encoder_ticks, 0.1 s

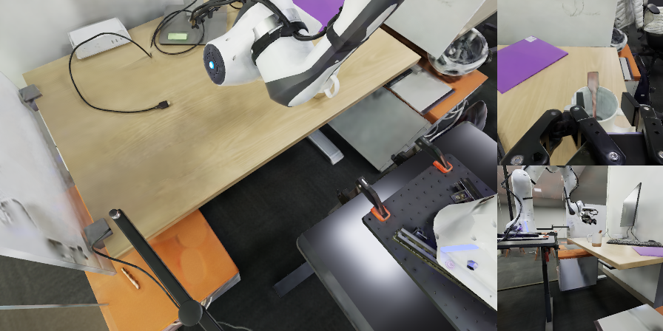R joints 13 35 10 -117 -70 100 -27, 539 -23 196, 12 -91 -40, -99 -12 -3, 48. Camera 163 445 676, 37 -26 -89, -56 -83 1
2190,2444,2157,721,1250,3189,1738,48

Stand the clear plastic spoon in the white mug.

2189,2438,2164,725,1274,3179,1712,48
